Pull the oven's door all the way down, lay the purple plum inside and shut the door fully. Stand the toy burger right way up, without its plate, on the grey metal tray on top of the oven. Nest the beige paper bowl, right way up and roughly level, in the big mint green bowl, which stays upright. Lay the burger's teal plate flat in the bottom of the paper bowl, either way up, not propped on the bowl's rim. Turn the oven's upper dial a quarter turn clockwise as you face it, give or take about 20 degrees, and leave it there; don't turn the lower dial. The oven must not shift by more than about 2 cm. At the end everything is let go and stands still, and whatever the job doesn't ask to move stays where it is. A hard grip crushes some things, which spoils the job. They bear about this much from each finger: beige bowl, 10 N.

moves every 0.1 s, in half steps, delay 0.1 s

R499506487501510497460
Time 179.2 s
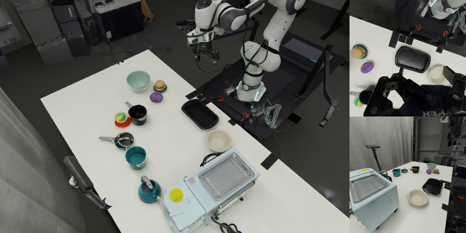C552 R545714507512599504584492446088e644644556

R498510473504518494460
R497522445508538488460
R495530418510552483460
R488542392519568477460
R482552376526578474468
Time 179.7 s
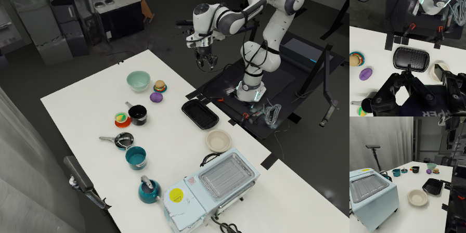C552 R547718499520598504570489429047e638642550

R479562368534584473477
R477566365538586471487
R480568368542586472500
R481566369544586471500
R485566372548586470500
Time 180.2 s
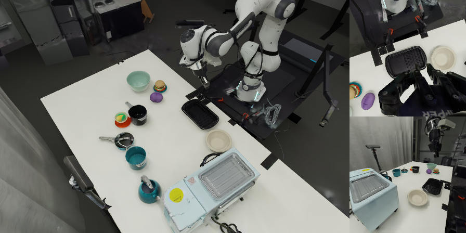C552 R544732476537593509522500403024e619641531

R485568372551584471500
R484574377553582472500
R485582379556580473500
R485592385560578473500
R488602391563576474500
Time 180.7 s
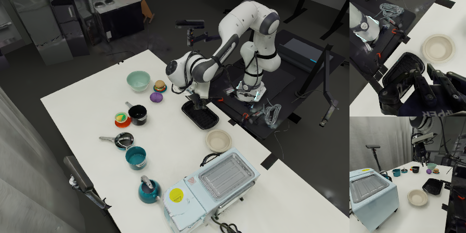C552 R543748454555583511473530408024e598651511

R487612399568572476500
R486620407573568477500
R486628417576562475500
R486634424577558477500
R484626433573552479500
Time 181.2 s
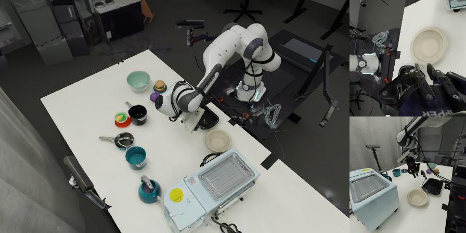C552 R543769440570570515448564443024e582670494

R484618440568546481500
R484588450554536484500
R485564459540526488500
R487532473525516492500
R487506484515510494500
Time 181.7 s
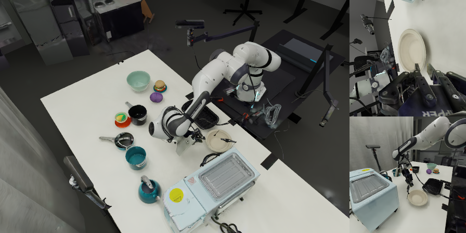C552 R543791431581556518446583484024e570699484

R490490491507506497500
R491484495505504496500
R496484495
R499488498502502495500
R499496498
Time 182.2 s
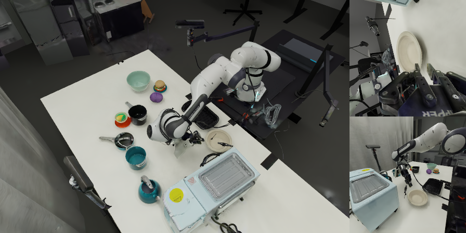C552 R541790430581555518446583487024e569705484

hold
hold
hold
hold
hold
